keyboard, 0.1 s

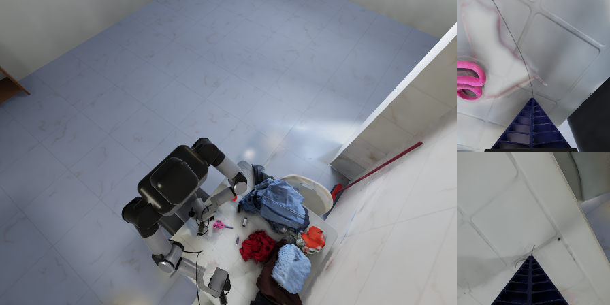R -57 1571 -84, 3 99 -14, -96 -1 -29, 1. L -156 1578 307, 0 100 1, -98 -1 20, 0. Camera 1597, 0 89 45, 100 0 0

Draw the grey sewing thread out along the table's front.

R> a4 r1 w2 e1 x1 L> d2 w2 x1
